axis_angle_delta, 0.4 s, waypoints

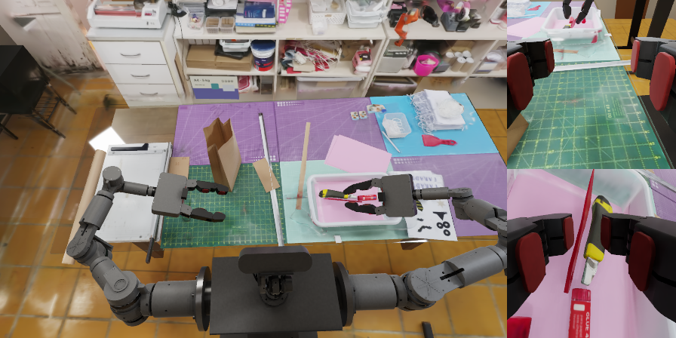R 456 -405 73, 27 72 -64, 90 5 44, 47. L 403 181 185, -9 -95 -30, -99 11 -4, 106. Camera -90 37 1325, 50 1 -86, -3 -100 -2

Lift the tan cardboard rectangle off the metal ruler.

right position: 0.0 0.1 0.2; rotation: 0.22 -0.33 0.92 0.5; gripper: 10.6
left position: 0.0 0.0 0.0; rotation: 0.34 -0.91 -0.23 0.1
